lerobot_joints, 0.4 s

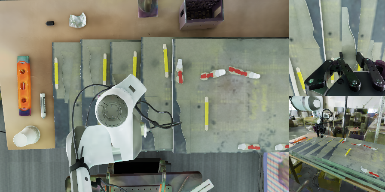R joints 3 10 5 -126 1 138 7, 551 80 148, 1 2 -100, 0 100 2, 38. Camera 614 9 1046, -6 -1 -100, 2 -100 1
{"j1.pos": 3.2, "j2.pos": 10.4, "j3.pos": 4.7, "j4.pos": -126.1, "j5.pos": 0.5, "j6.pos": 138.4, "j7.pos": 7.2, "grip.pos": 43}

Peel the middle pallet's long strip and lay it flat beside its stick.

{"j1.pos": 4.0, "j2.pos": 24.9, "j3.pos": 3.1, "j4.pos": -106.3, "j5.pos": -1.4, "j6.pos": 131.8, "j7.pos": 10.8, "grip.pos": 0}
